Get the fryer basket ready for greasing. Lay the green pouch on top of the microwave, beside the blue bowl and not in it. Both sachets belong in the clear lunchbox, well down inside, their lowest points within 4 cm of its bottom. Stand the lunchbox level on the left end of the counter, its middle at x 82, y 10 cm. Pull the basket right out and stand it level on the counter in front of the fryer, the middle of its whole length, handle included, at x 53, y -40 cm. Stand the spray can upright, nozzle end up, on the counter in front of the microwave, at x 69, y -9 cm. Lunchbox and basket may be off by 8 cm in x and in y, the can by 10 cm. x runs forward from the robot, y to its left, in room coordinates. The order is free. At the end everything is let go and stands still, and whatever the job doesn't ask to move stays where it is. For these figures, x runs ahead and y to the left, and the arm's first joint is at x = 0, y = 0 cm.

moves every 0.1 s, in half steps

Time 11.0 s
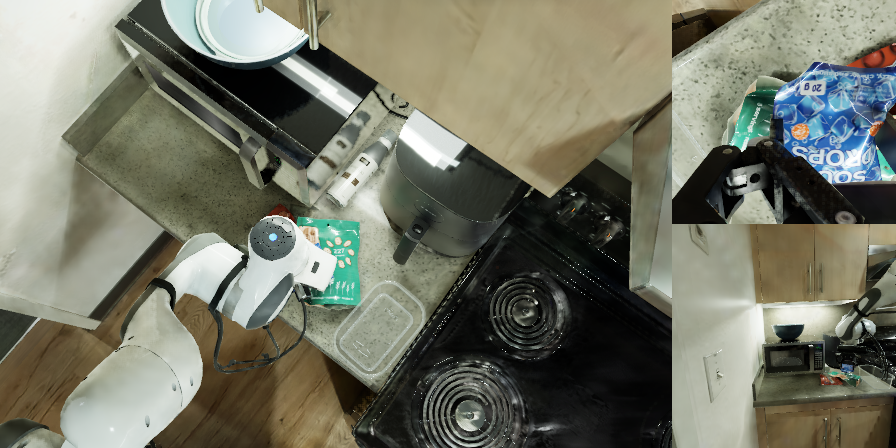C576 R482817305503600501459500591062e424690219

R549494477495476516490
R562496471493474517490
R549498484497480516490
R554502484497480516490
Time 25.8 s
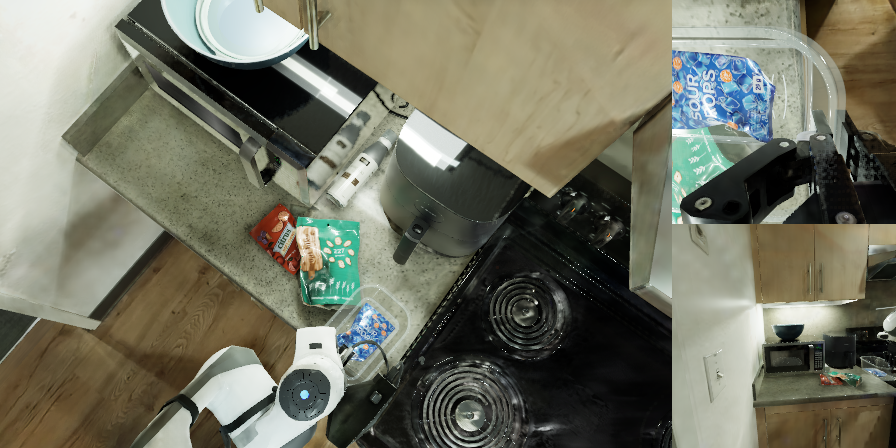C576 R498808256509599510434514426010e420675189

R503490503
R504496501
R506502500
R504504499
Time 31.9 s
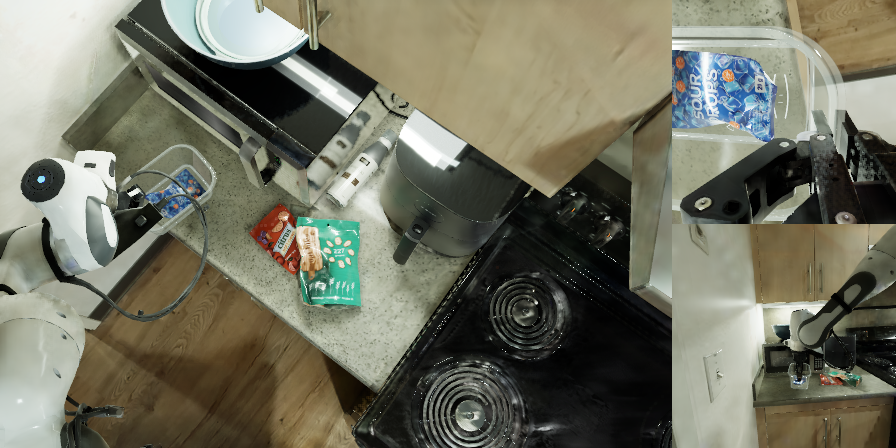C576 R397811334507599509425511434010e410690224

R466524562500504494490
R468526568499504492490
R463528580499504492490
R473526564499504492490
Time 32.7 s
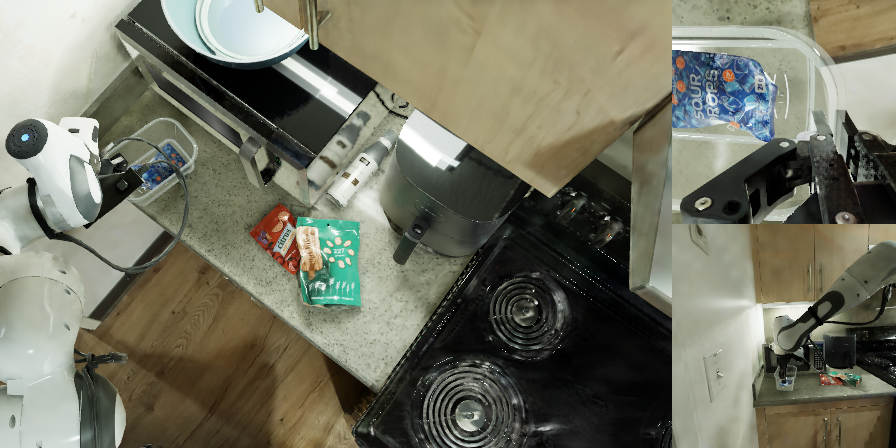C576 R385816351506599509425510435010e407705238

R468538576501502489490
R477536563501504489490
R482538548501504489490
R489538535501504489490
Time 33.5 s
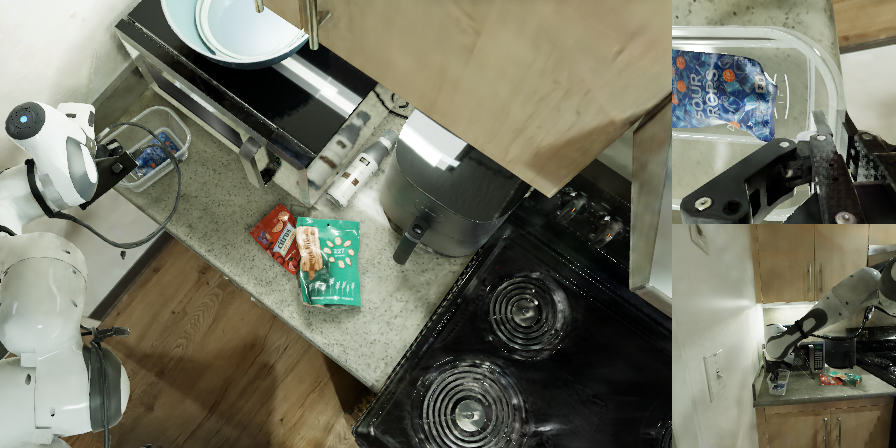C576 R380825361505600508425509435010e403718247

R498520507503504489490
R498522507503502489490
R498524507503502491490
R498520507503502491490
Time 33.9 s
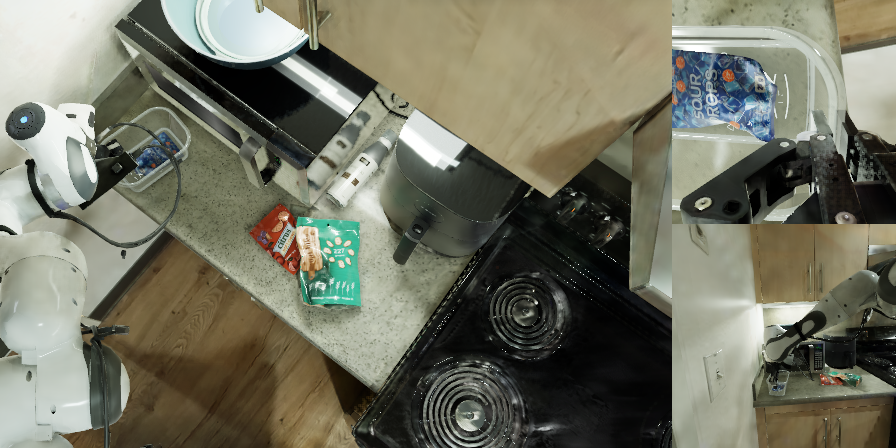C576 R379826362506600508425510435010e403720247

R497520505503502491490
R499518504503502491490
R499518503503502491490
R499518503501502491490
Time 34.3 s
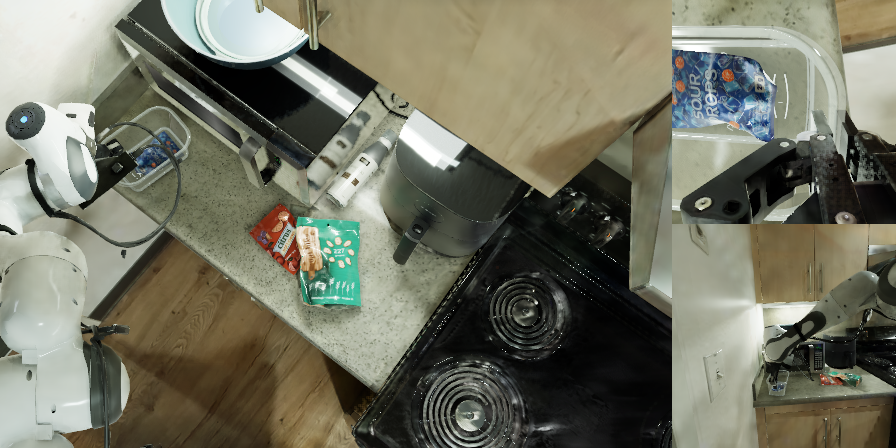C576 R379827362506599508425510435010e402720248

R499518503501502491490
R499514503502502493490
R498510501503502495522
R500506500501500497522
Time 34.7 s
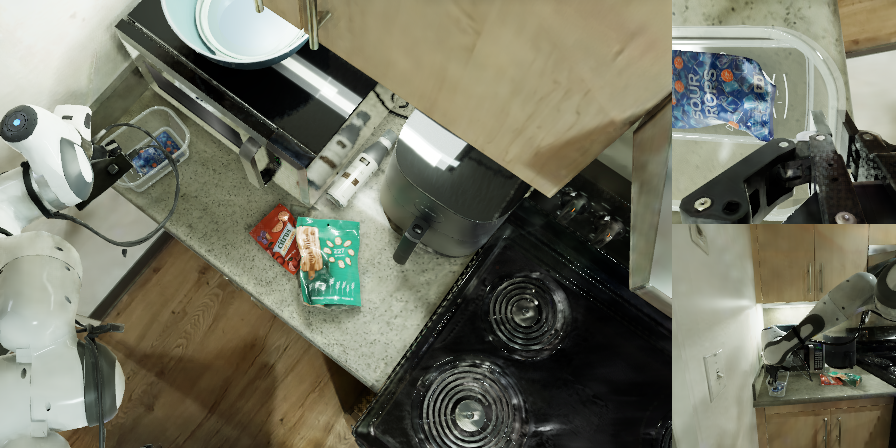C576 R379829362510599509425513436015e400721248

R502504499500500500521
R503496503502500499513
R503492503
R501490502
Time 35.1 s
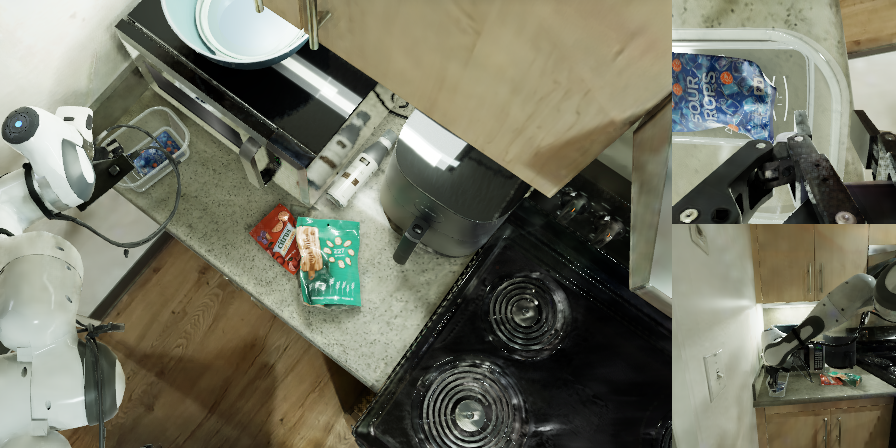C576 R379830362510599509425513436032e400722248

R500492500
R499492498
R499494496
R501494496
R501496496
R500496494
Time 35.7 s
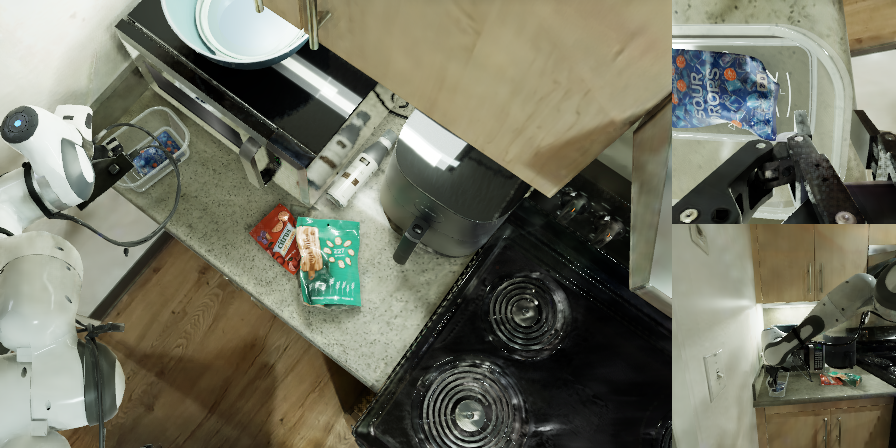C576 R379829363510599510425514436032e400721248

R500498494
R500500494
R500500494
R500500494
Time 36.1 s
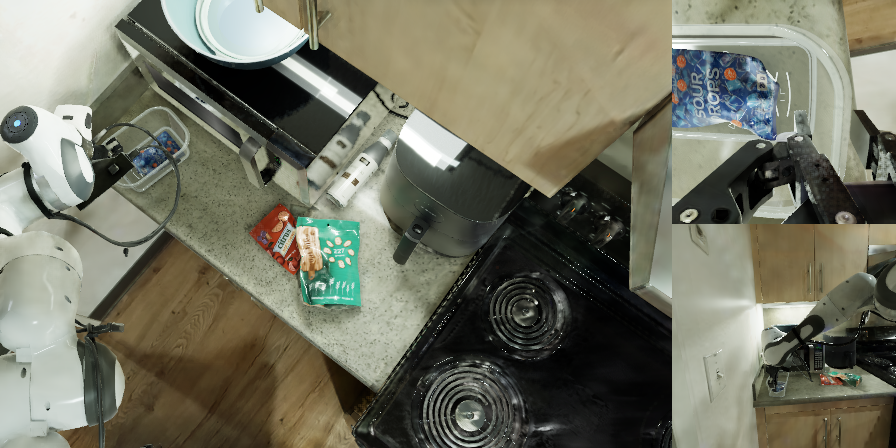C576 R379829363510599510425514436032e400721248

R501500496
hold
hold
hold
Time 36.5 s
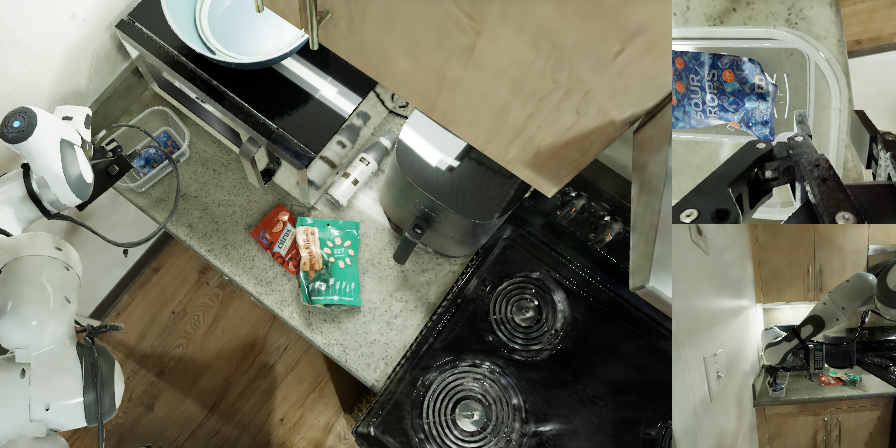C576 R379829362510599509425514436032e400721248

hold
R497476499
R495452497
R505422490501504497506
R515402482504510492506
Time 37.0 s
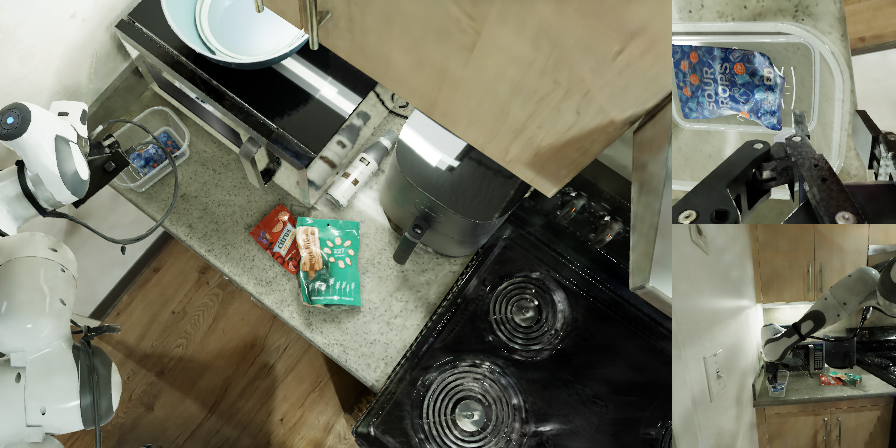C576 R380822363512599511424516437037e400717246

R542426473508518487500
R571458466512526479500
R566488470511522482500
R569506473515522480500
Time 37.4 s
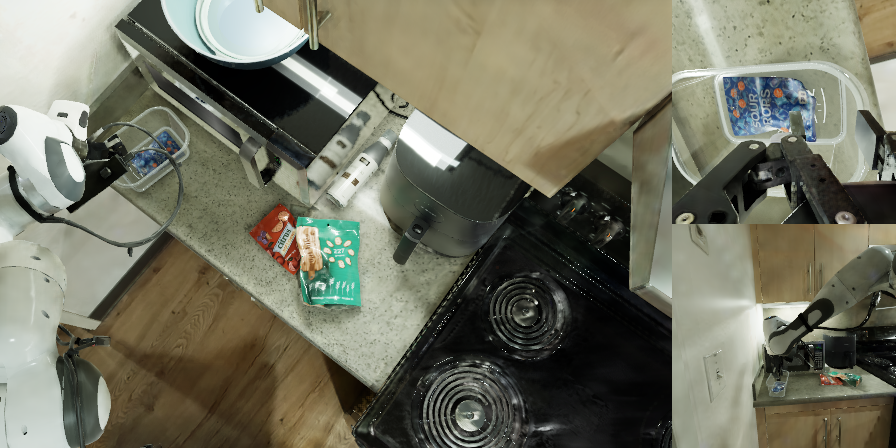C576 R389814360522597514419526447039e400709242

R571510474518526479500
R555508482515520482500
R559504480517522482500
R565500480520524478500
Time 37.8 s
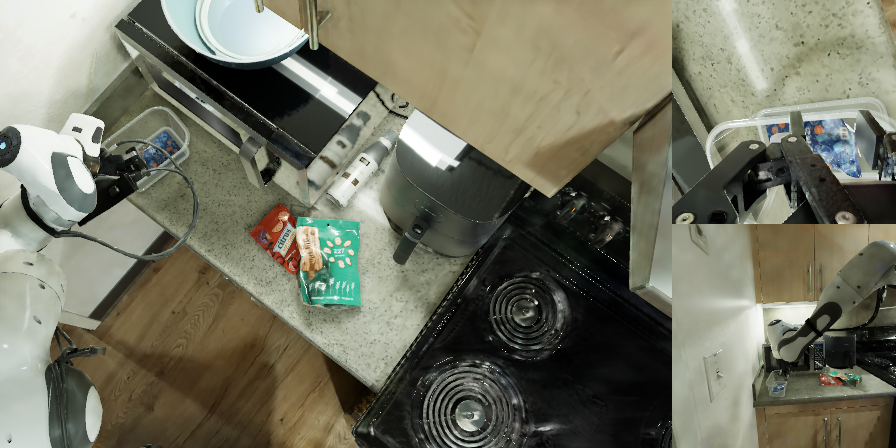C576 R400816356534593518417538460039e399705239

R552498485517518482500
R558500483517520482500
R564500483518524479500
R551498489516518484500
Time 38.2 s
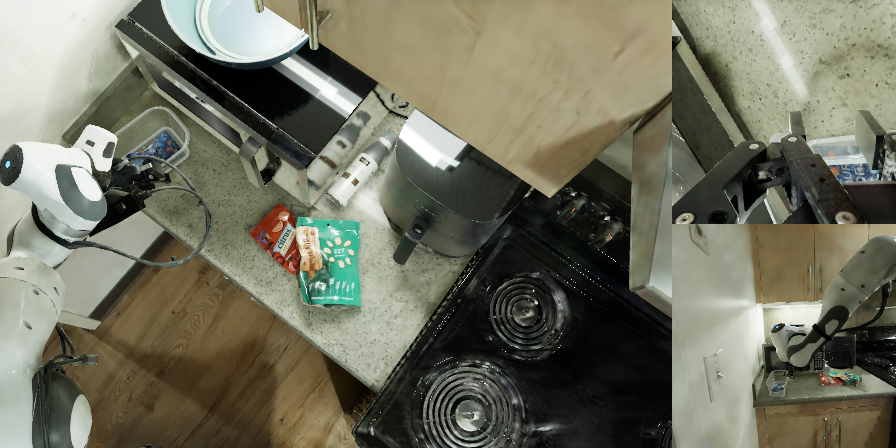C576 R411817353546587520417550474039e397703237

R555500488517520482500
R563500487520522478500
R548500492517518482500
R552502491517520482500
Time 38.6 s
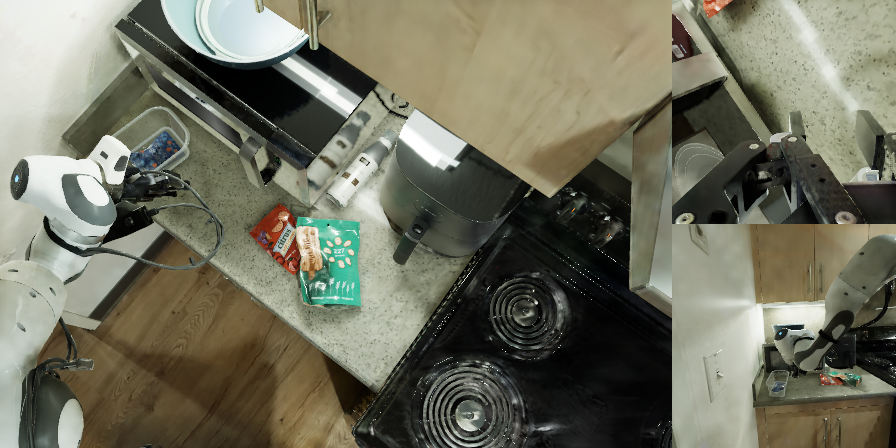C576 R421817350557580520421560489039e395702237

R560502490518522479500
R549502494515518482500
R556504492516520480500
R563506492518524477500
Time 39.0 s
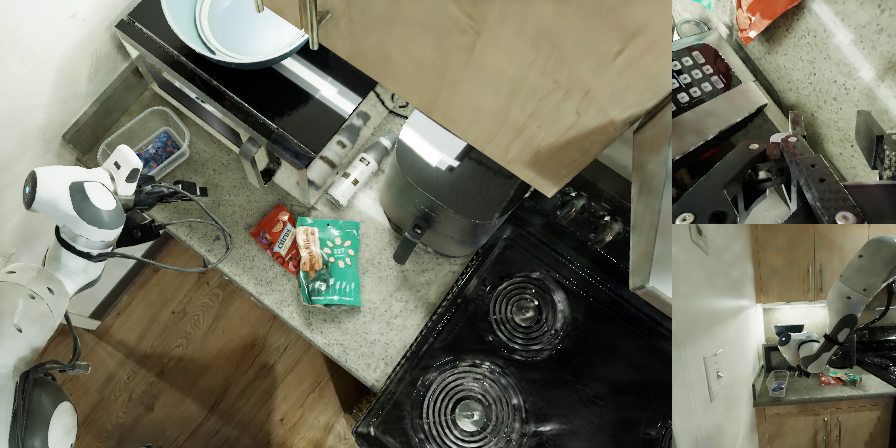C576 R430817348565574520425566501039e394702237

R549506496514520478500
R554510499515522476500
R563512498516524473500
R550512504514518478500
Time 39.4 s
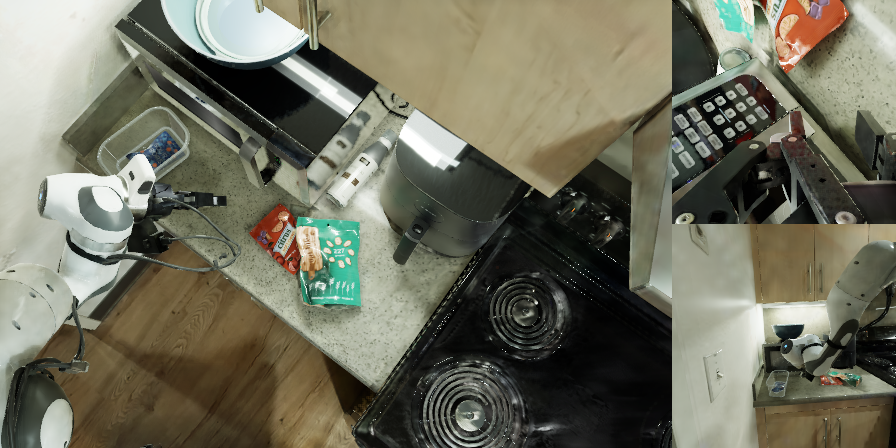C576 R442818343575564516434573518039e392705238

R551528513514518478500
R553542520517522475500
R545542527515518476500
R535554535511516477500
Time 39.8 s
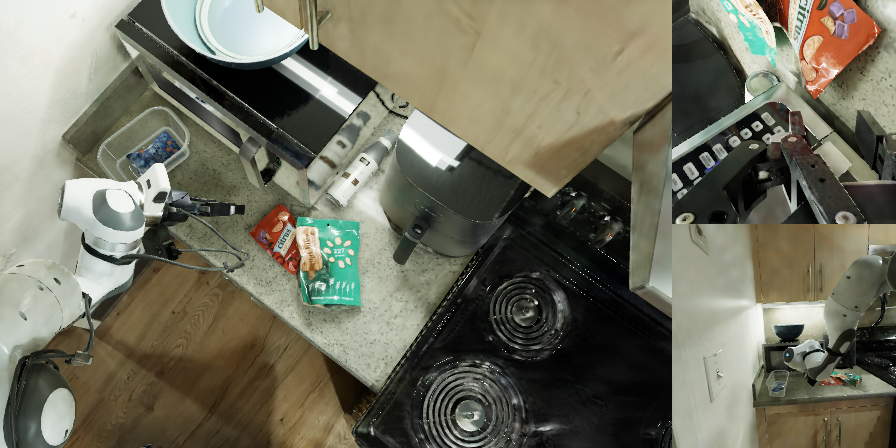C576 R451823341582556511443576531039e391710242

R524554540510512480500
R518552542509510482500
R512546542508508485500
R509538539506506485500
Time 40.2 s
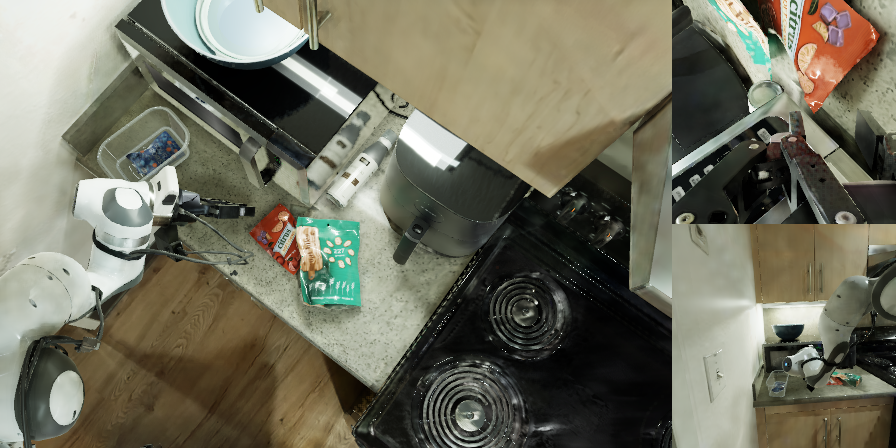C576 R455829342586550508451579537039e390719246

R504532537504504488500
R501528534505504490500
R497528530504504492500
R497526528504504492500
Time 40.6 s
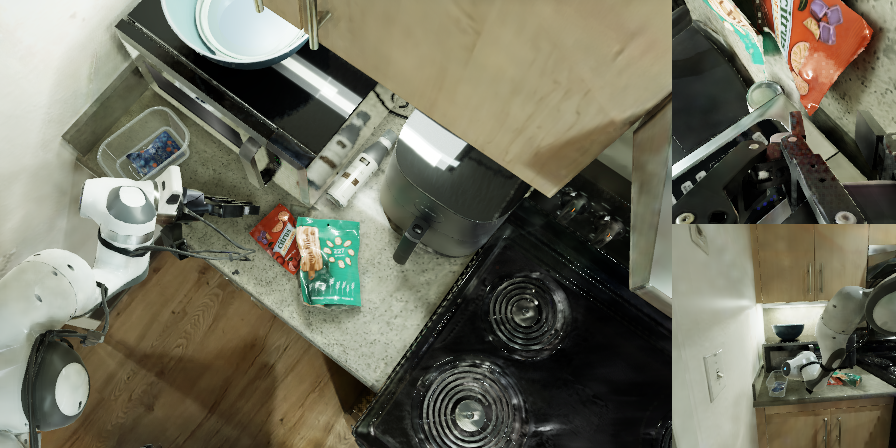C576 R457832344588547507454579540039e389724249

R496528527502504493500
R497528524502504493500
R495524523
R492520522
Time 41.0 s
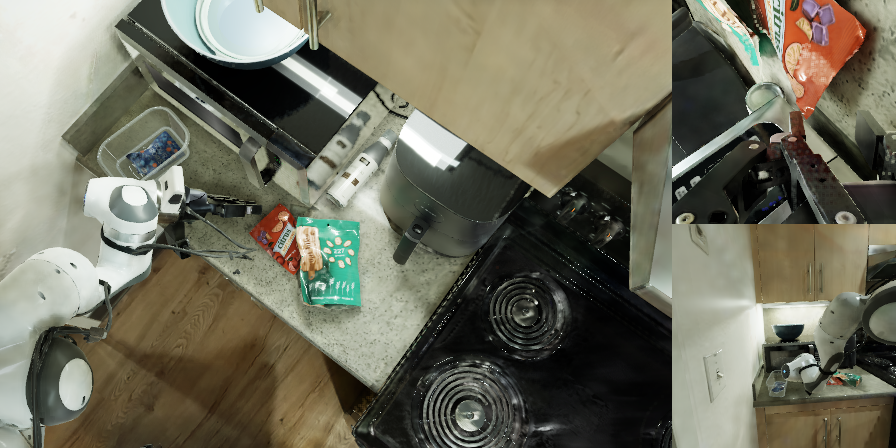C576 R459834345589545506457580542039e389728250

R490516520
R487514519
R487512517
R488510515
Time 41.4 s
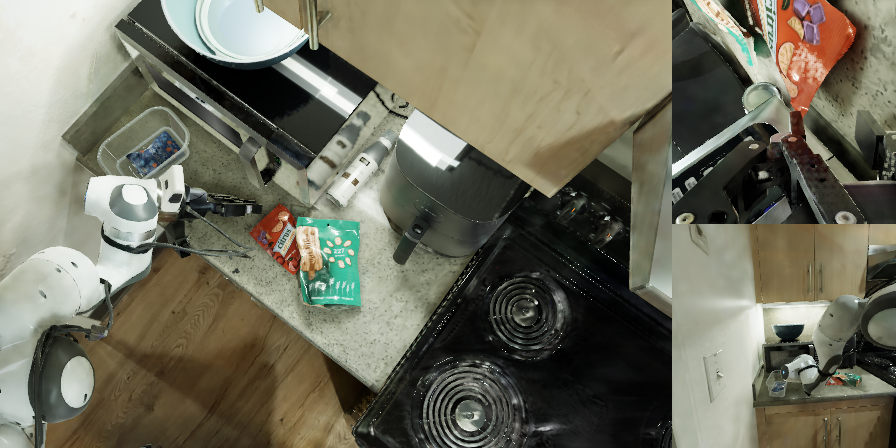C576 R458835346589545505458580543039e389730250

R490506514
R495502510
R497498505
R503496501
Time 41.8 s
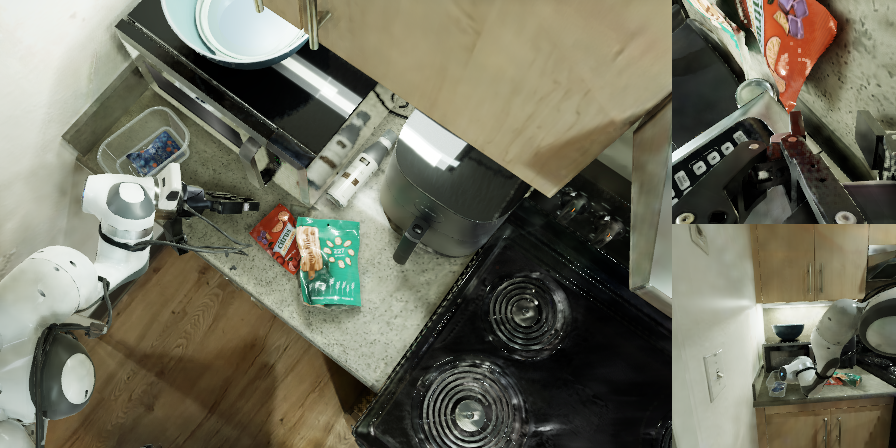C576 R457836348590544506458580543039e388732251

R502496499
R501498497
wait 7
R508502493503494501500
R518506490504490501500
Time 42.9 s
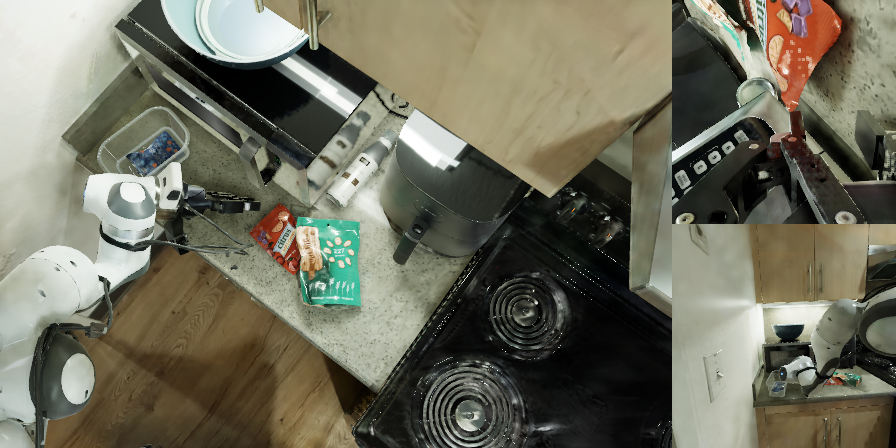C576 R458837347590544506458581542039e388732251

R528506490504488501500
R535502490506488500500
R535498492507492502500
R535496492505494503500
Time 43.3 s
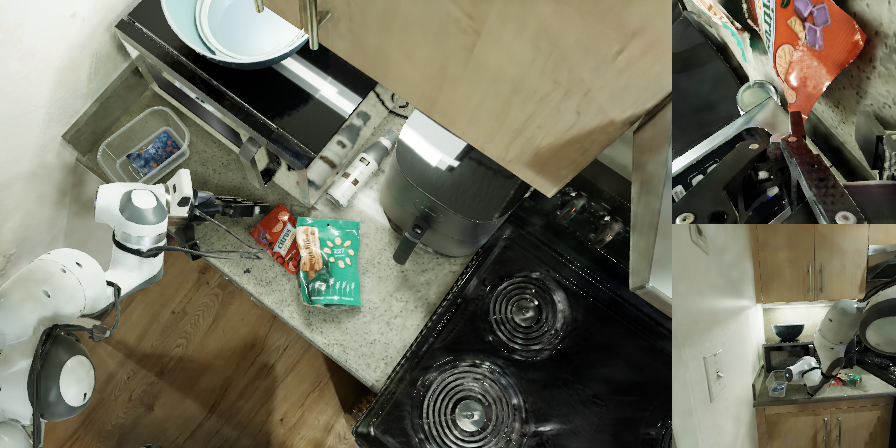C576 R463838346590543509457581540039e389731251

R534496495505496503500
R535496497505496503500
R537498496505496503500
R537498496505496503500
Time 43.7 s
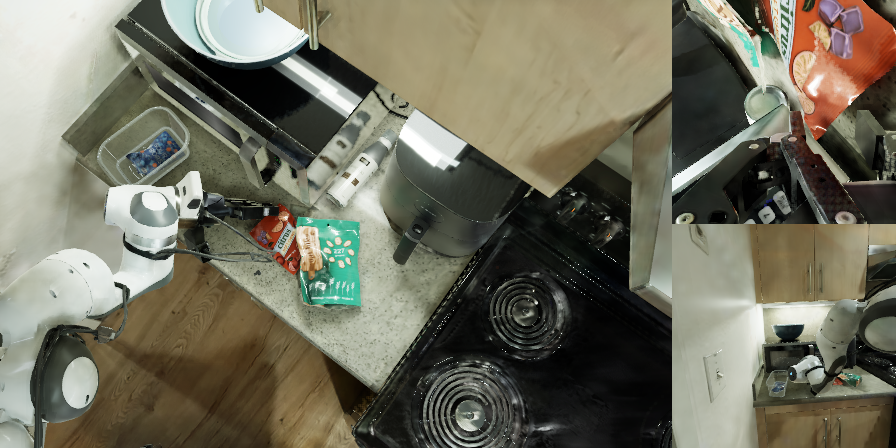C576 R468838345590543509457581540039e391731251

R527500497505496503500
R515500501506496504500
R505498503506496504500
R501498504505496503500
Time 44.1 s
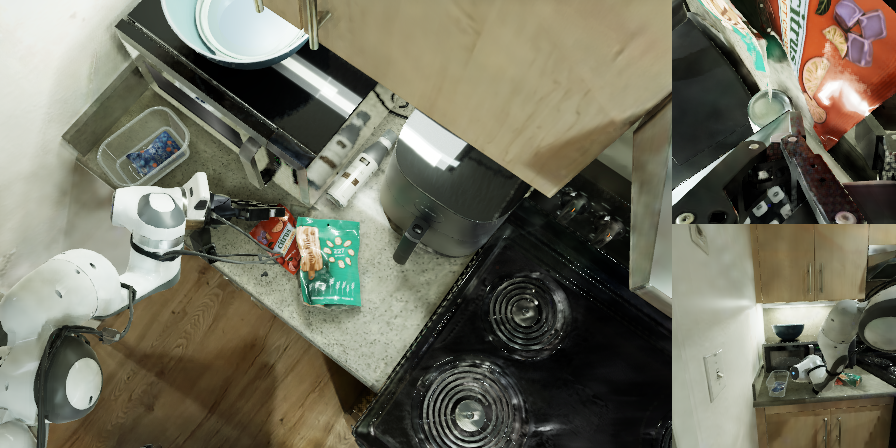C576 R471838344590543509457581540039e392731251

R499496503505496503500
R501498502505498503500
R501498502505498503462
R500498500503500503462
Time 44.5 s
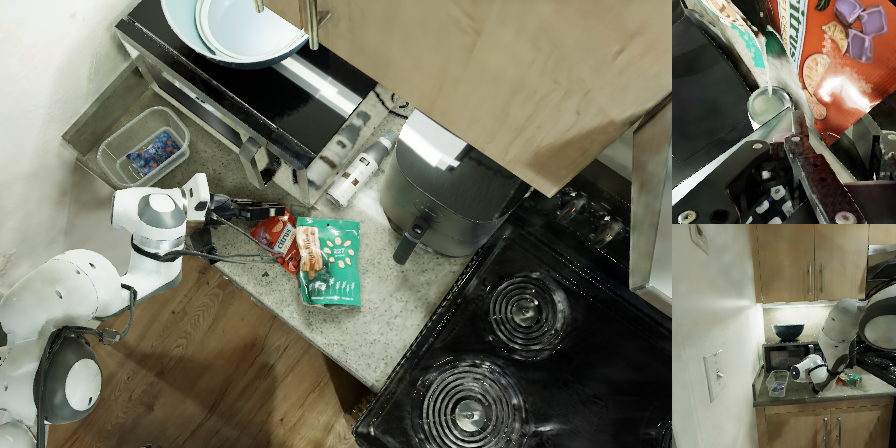C576 R471837345589543511456580541031e392730251

R500500500503500501465
R499502498501500502474
R497502499500500500483
R497504499500500500491
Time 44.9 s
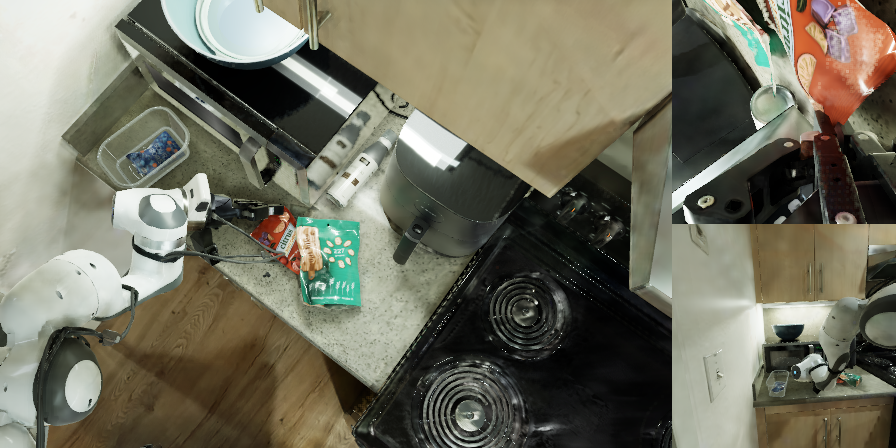C576 R471837345589544512456580541006e392729251

R496506501500500500494
R496508501
R496508501
R496508501
R496508501
R496508501
R496506501
R496506501
R476504504
R456502506
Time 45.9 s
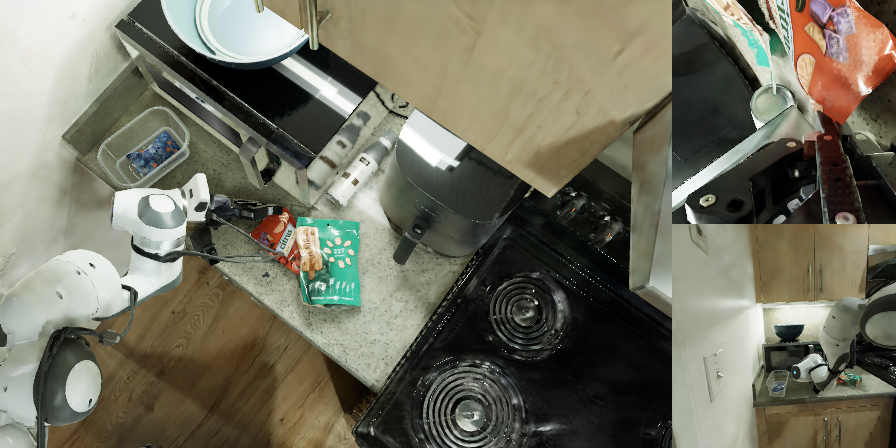C576 R470837345589543512456580541004e392729251

R432500510
R413496512
R405488511
R403480507
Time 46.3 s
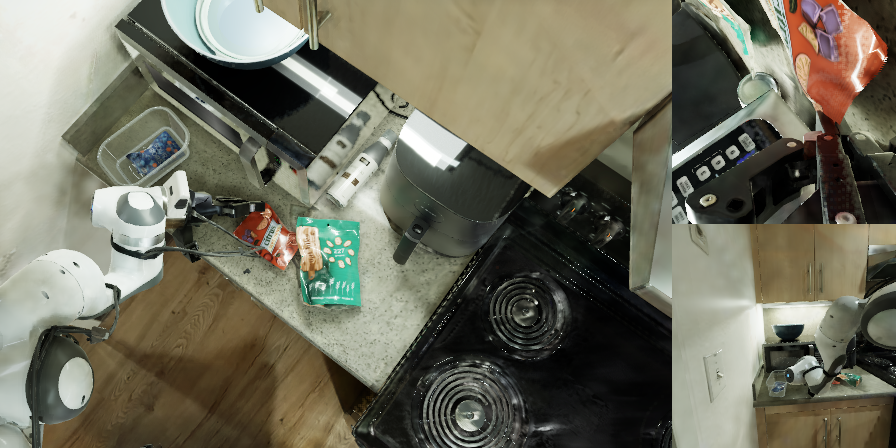C576 R459836347590542513456580541003e388729250

R422450492
R439424480
R460404467
R475390456497504503500
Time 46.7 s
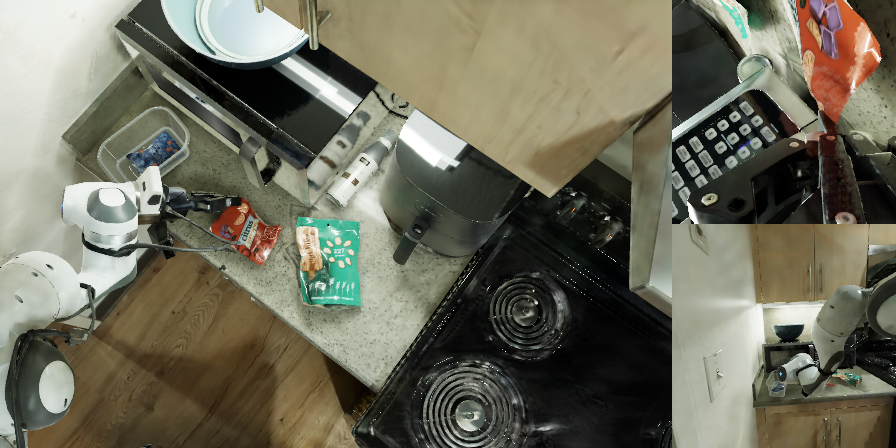C576 R448829348589543515455579542001e384723247

R489396453496504501500
R497404453494504500500
R505430458493504498500
R509452465492504496500
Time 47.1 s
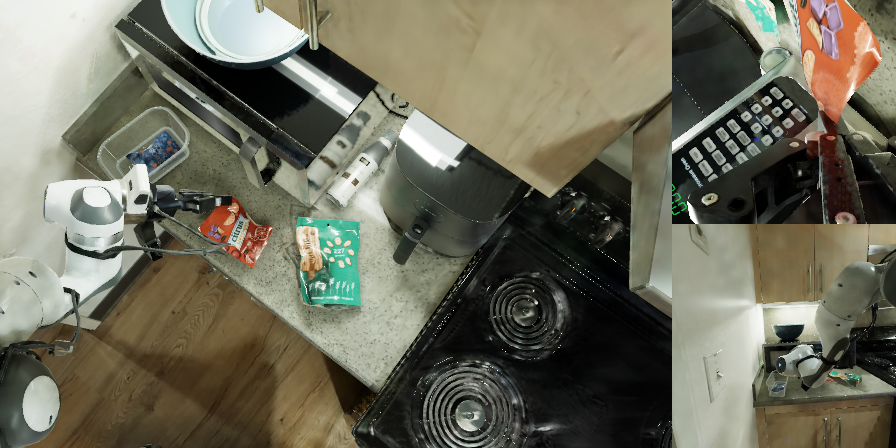C576 R446819345588545514453577544001e384714243

R513468470492502496500
R513474477492502494500
R515474480492502494500
R514472485492502496500
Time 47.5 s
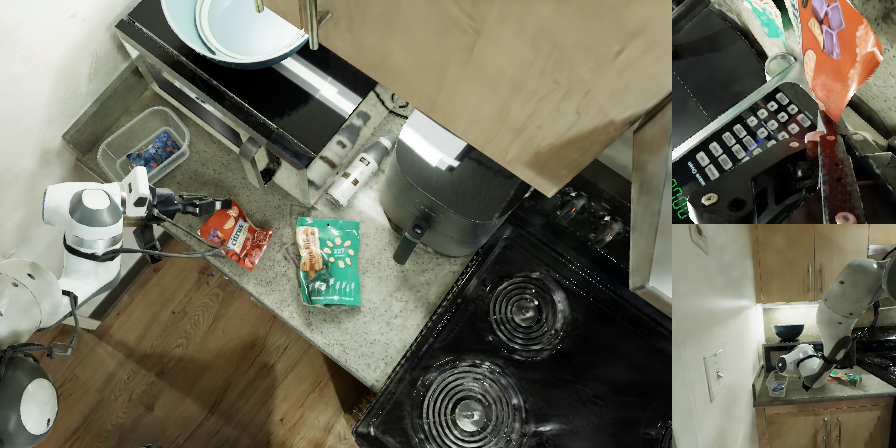C576 R446819343588545513454578543001e384713242

R511472488494502496500
R509478491
R506488494
R501496497
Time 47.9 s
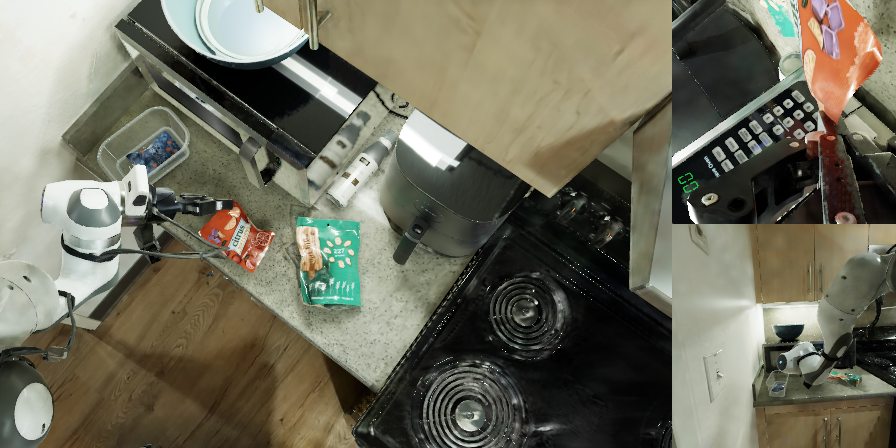C576 R447815341589544512456579541001e383711241

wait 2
R501504502
R501502504
R501502504
R501502504
R501502504
R501502504
R501502504
R496500501496492501500
R491498499493484504500
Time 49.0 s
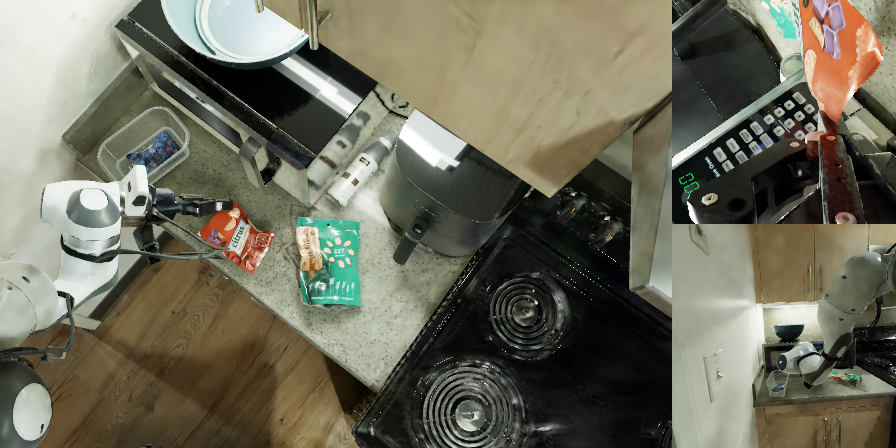C576 R447815341589544512455580540001e383710240

R483496493485470507500
R477488487480460511500
R472482478477454514500
R469476470476452516500
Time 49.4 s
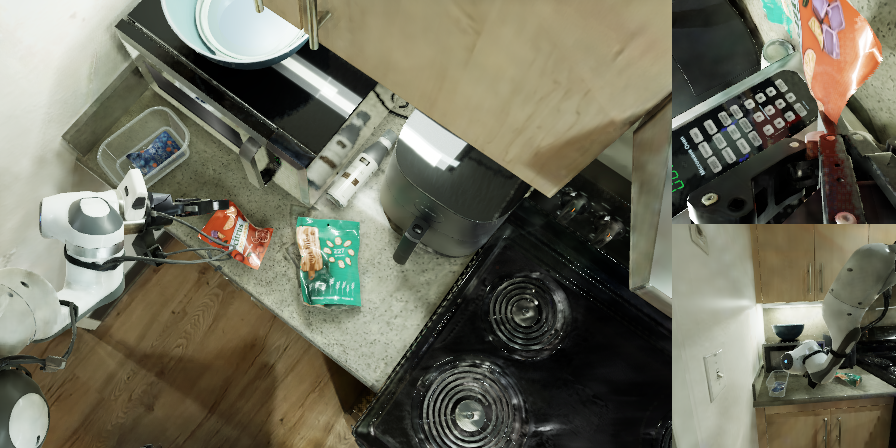C576 R444815341585548522447581524001e384706237

R466476467476450516500
R465478463476448516500
R465480463474448517500
R465480463474450517500
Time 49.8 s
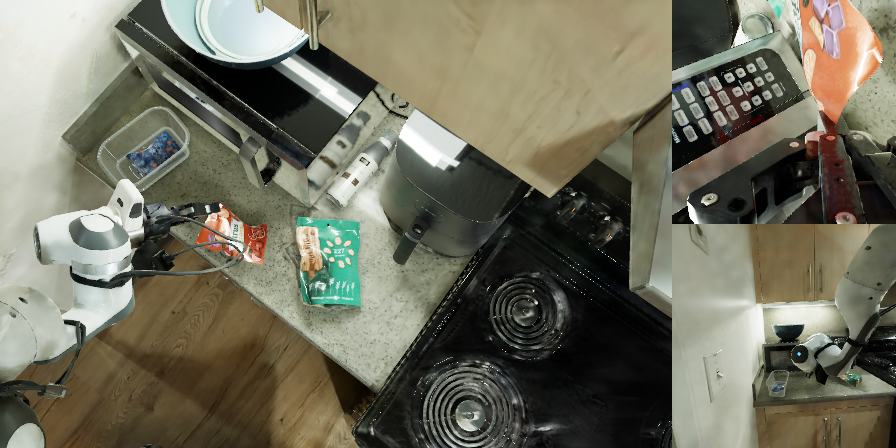C576 R440813339574557535439579500001e388697230

R465480465474450517500
R464478468474448517500
R454478477476448516500
R448476488478448516500
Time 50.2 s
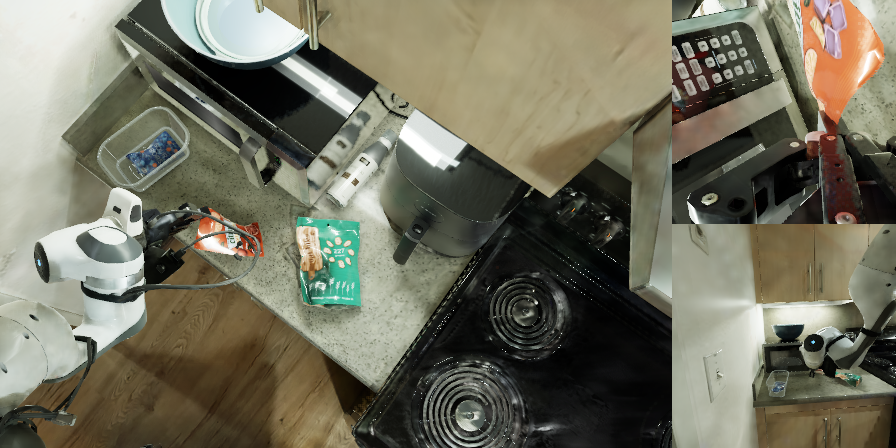C576 R435811336560567543436573474001e393690225

R433474508482448515500
R419474523485446513500
R433480520491460509500
R432482531494466508500
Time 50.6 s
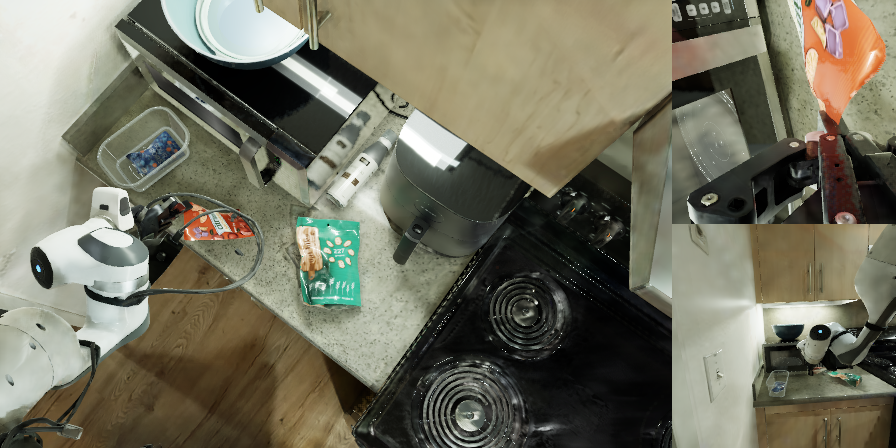C576 R425808339546573550442567455001e395688222

R428482543497468509500
R422480556497468509500
R442484547499476509500
R444488553501476508500
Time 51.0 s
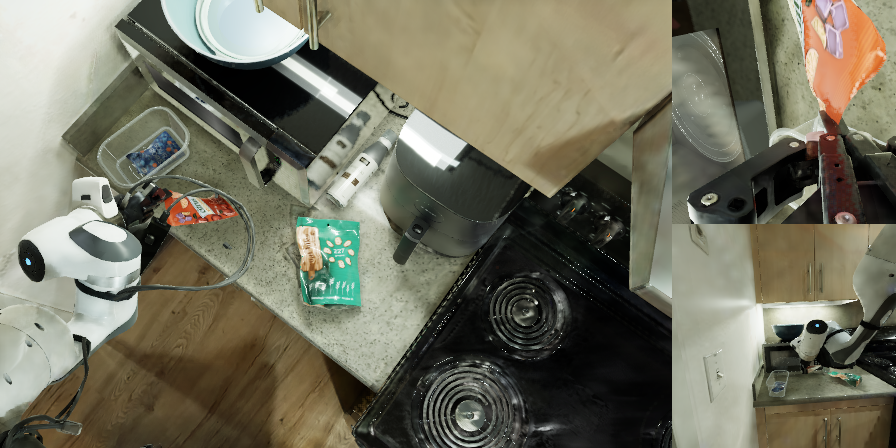C576 R415805345537575554446565446001e396688223

R439494558501476508500
R430494570501474508500
R444498559501480508500
R441498562503478508500
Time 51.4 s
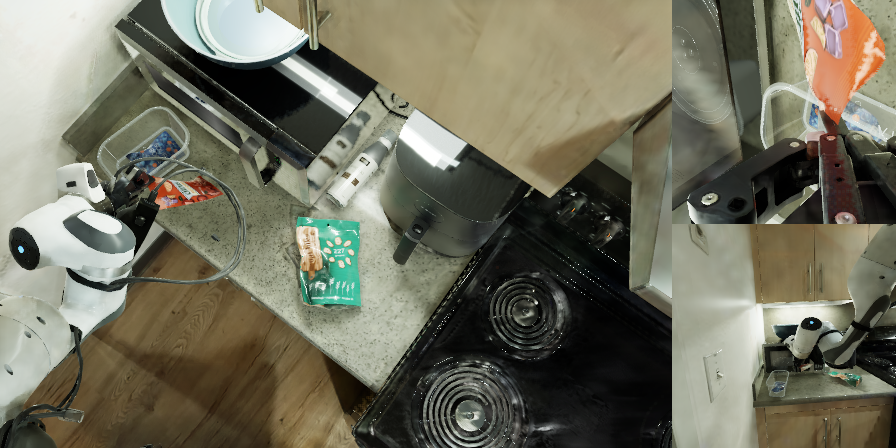C576 R407803352529576557451563441001e396690225

R437496565503476508500
R429494572503474509500
R442494561503480508500
R441494564503478508500
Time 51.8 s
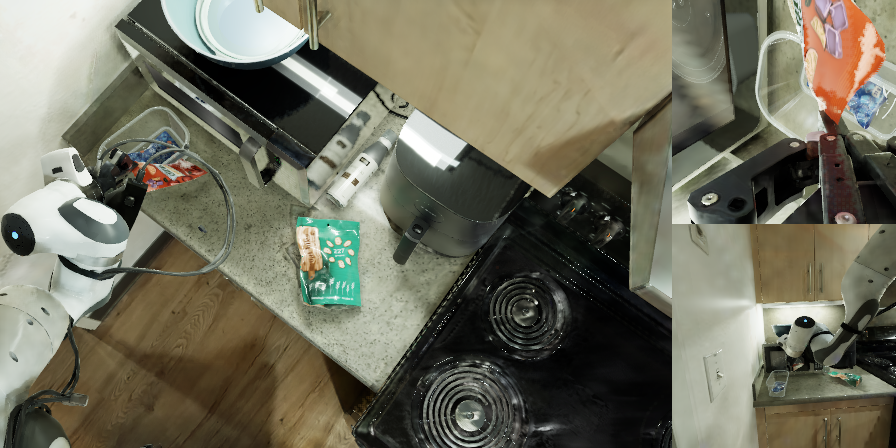C576 R398802360522577560456562436001e397693229

R436494568503476508500
R428490575503474509500
R445492563505480509500
R444500565505480509500
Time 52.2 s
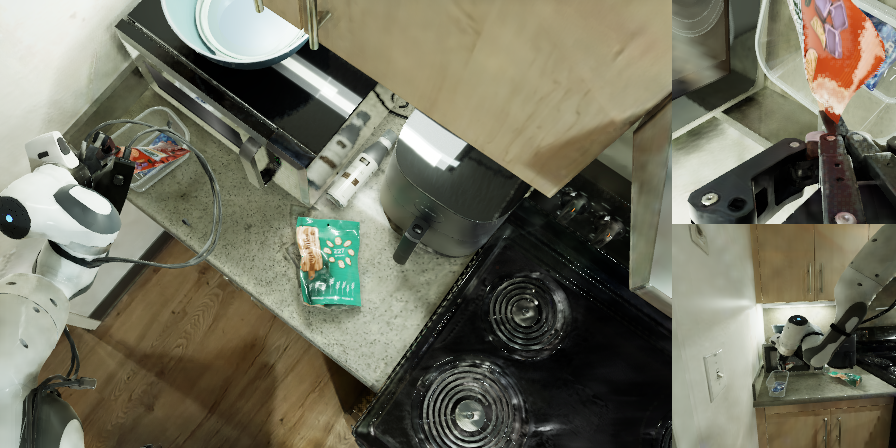C576 R389801367514577562461562431001e398697232

R440508566505478509500
R449508557505480509500
R465528546504486507500
R478548535504490507500
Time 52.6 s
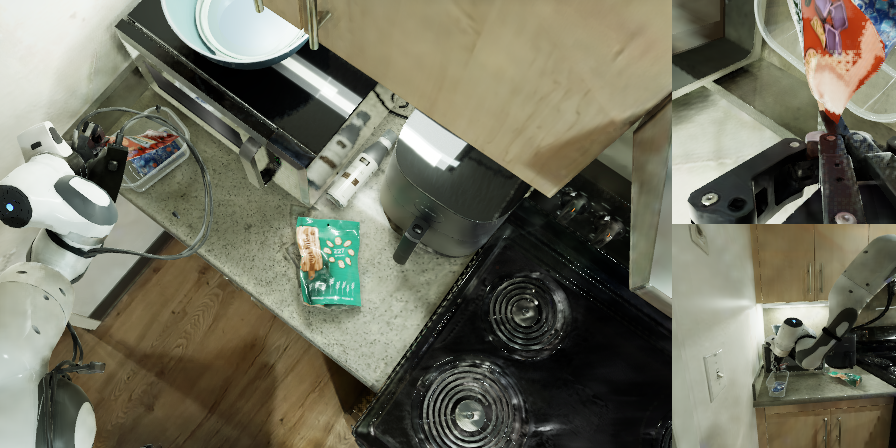C576 R383803373508577563465561429001e399702237

R485564526504494507500
R490570520504494505500
R494550519505496503500
R491544518505498503500
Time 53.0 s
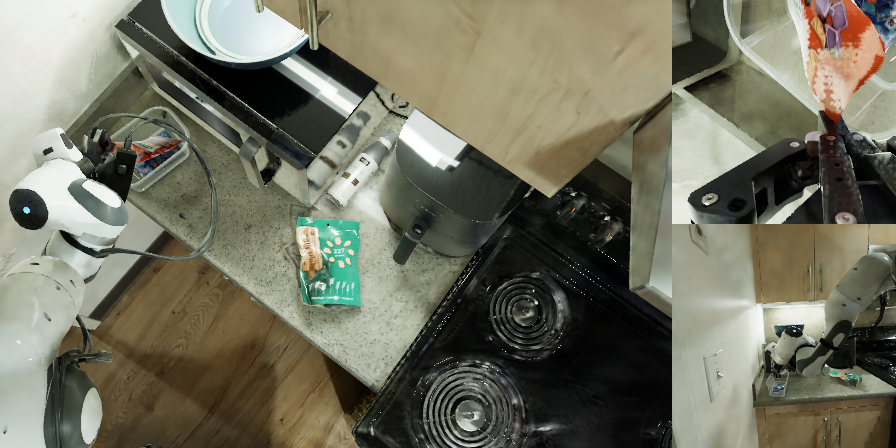C576 R382814373506578562467560427001e399708241

R491534516506500504500
R490532514506500504500
R492526513506500504500
R494524513506500504500
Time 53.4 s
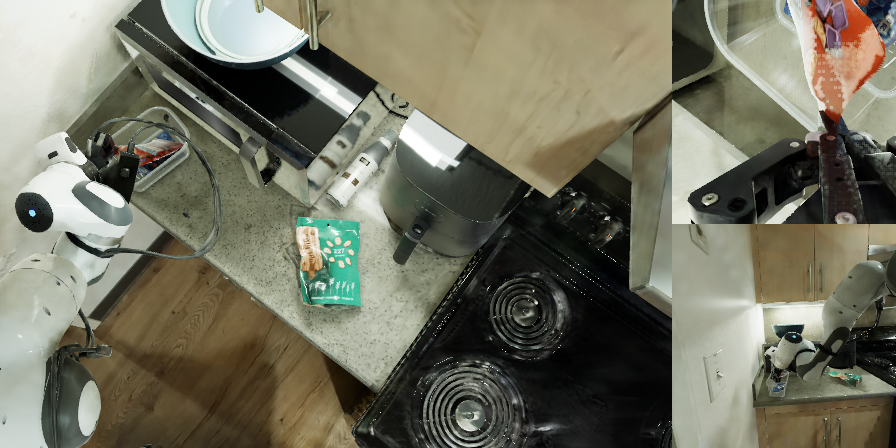C576 R382818374506578562467560427001e397711243

R494520513506500504500
R494518513506500504500
R493518511506498504500
R491518511506498504500
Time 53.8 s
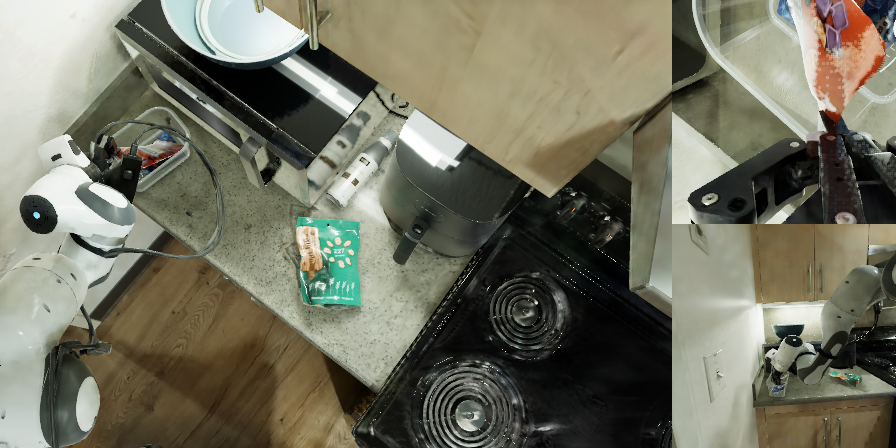C576 R382822374506578562466560428001e396713244

R492518509506500504500
R492512509505500503500
R491506509
R491500509
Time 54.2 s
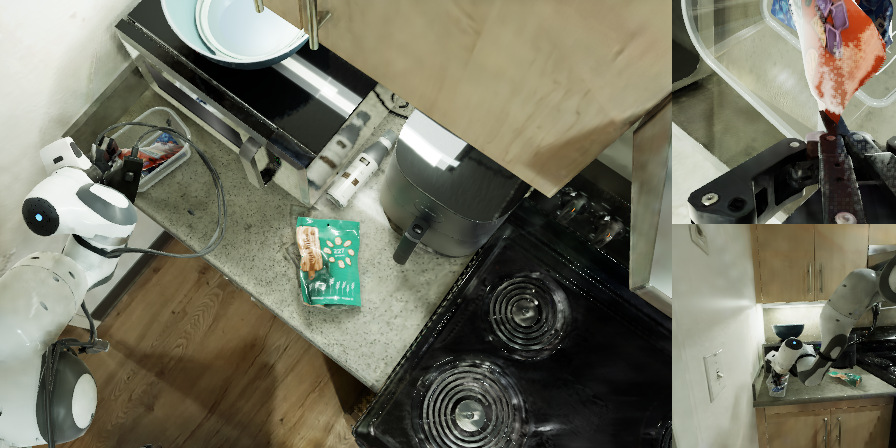C576 R382824374506578563467561428001e395714245

R492498509504500505500
R494498508504500505500
R496500508504500505500
R496500508
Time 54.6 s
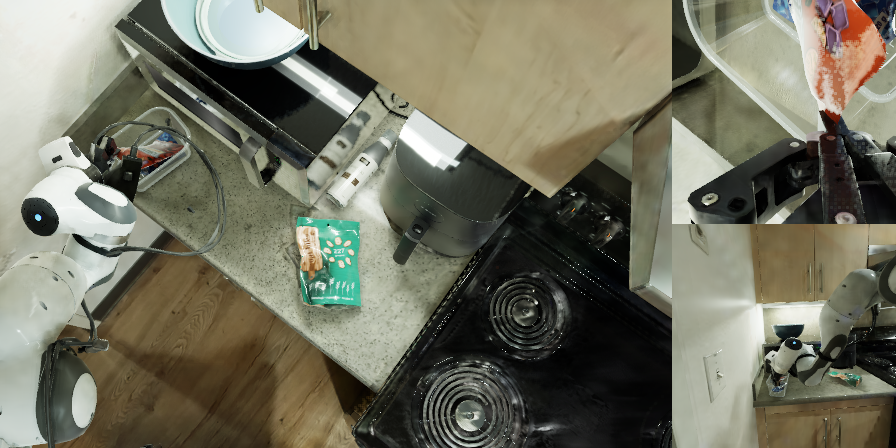C576 R381824375505577563466561428001e394715245

R497502505503500503524
R499502504501500502524
R501500502500500500520
R500500500500500500512
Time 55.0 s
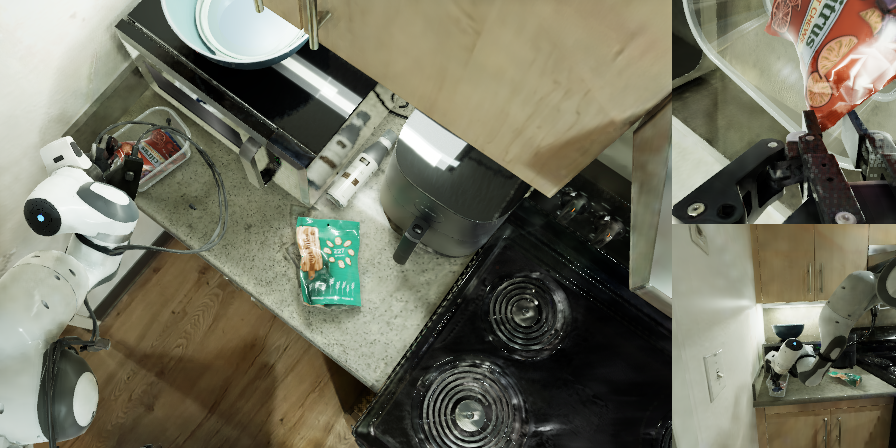C576 R381824375504577564466562429023e395716245

hold
hold
hold
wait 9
R499478485
